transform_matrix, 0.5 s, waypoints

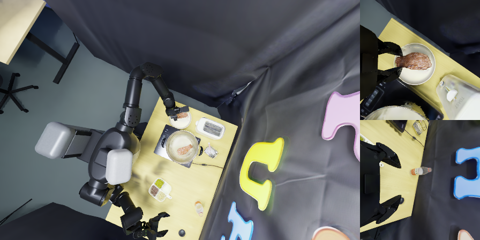R 483 -354 235, 78 18 -60, 24 -97 3, 92. L 206 411 103, 7 4 -100, 56 -83 0, 38. Camera 337 202 1446, -6 14 -99, 93 38 0
right matrix: 0.577 0.244 0.779 0.483 0.168 -0.969 0.178 -0.354 0.799 0.028 -0.601 0.235; gripper: 0.092
left matrix: 0.828 0.557 0.070 0.206 0.555 -0.830 0.043 0.411 0.082 0.003 -0.997 0.103; gripper: 0.038

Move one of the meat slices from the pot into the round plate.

left matrix: 0.838 0.541 0.065 0.196 0.539 -0.841 0.049 0.420 0.081 -0.006 -0.997 0.045; gripper: 0.000
